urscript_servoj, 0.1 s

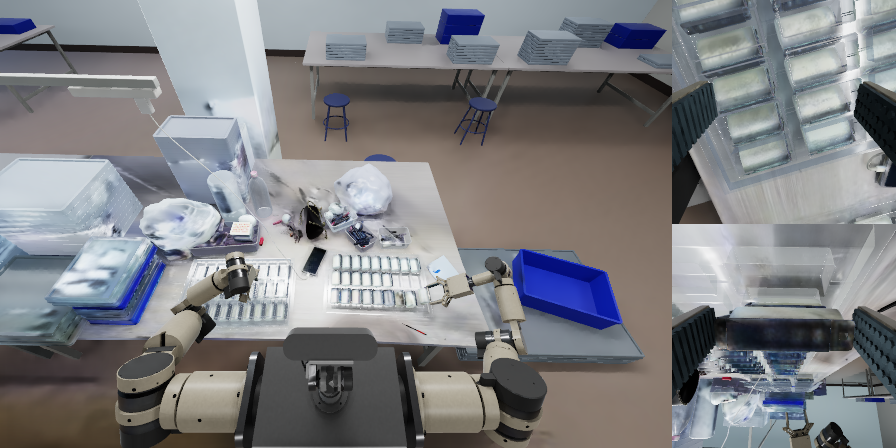R joints 150 -61 62 46 85 -96 -84, 447 -429 69, 4 71 -70, -100 4 -2, 72. L joints -135 -81 146 -112 -39 125 -148, 425 328 152, 16 7 -98, 96 -22 14, 75. Camera -104 0 1184, 65 -1 -76, 0 -100 2
servoj([2.6190, -1.0593, 1.0816, 0.8024, 1.4764, -1.6742, -1.4665]) # right
rq_move(14) # right
servoj([-2.3611, -1.4203, 2.5494, -1.9608, -0.6759, 2.1782, -2.5894]) # left
rq_move(1) # left

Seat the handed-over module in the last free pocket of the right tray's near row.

rq_move(38) # right
rq_move(0) # left
